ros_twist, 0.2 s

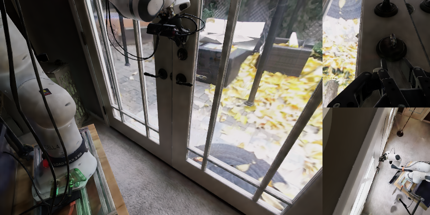R 596 154 349, 53 18 -83, -32 95 0, 31. Camera 100 -509 564, 40 71 -58, 86 -51 -3

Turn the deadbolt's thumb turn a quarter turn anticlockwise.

twist: {linear: {x: 0.004, y: 0.010, z: -0.113}, angular: {x: 0.00, y: -0.01, z: 0.06}}
gripper: {position: 0.031}
